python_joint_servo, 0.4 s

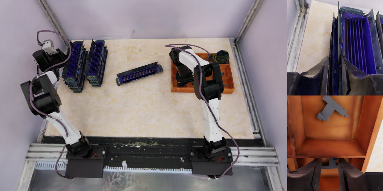R joints 19 130 104 -72 20 108, 401 -199 22, -4 -36 -93, -100 -2 5, 27. L joints 27 111 69 23 28 -6, 514 478 139, 95 -3 -30, 5 -97 25, 23. Camera -184 -40 956, 48 6 -88, 3 -100 -6
right.servo_j([0.327, 2.275, 1.823, -1.264, 0.351, 1.891])
right.gripper.move(0.027)
left.servo_j([0.478, 1.933, 1.198, 0.407, 0.482, -0.106])
left.gripper.move(0.023)

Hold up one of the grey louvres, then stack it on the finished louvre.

right.servo_j([0.329, 2.280, 1.807, -1.252, 0.329, 1.887])
right.gripper.move(0.026)
left.servo_j([0.477, 1.933, 1.198, 0.412, 0.491, -0.110])
left.gripper.move(0.000)
